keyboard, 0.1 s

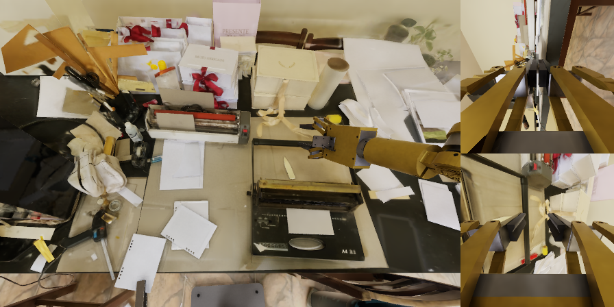R 243 497 335, -16 76 63, 3 -64 77, 43. L -227 686 -67, -16 4 99, 1 100 -4, 3. Camera 703, 3 88 48, 100 -4 0

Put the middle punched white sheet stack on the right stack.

R> z2 L> r13 k3 x3
